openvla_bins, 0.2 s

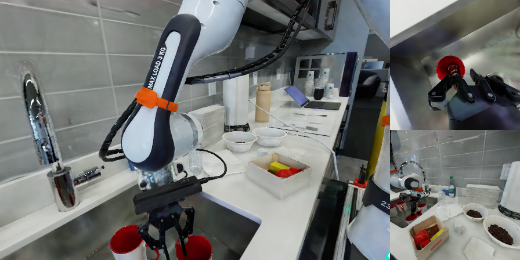R -45 289 441, 25 97 -2, -92 23 -32, 35. Camera 354, -4 -95 -31

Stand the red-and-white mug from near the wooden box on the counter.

129 133 128 128 128 128 106
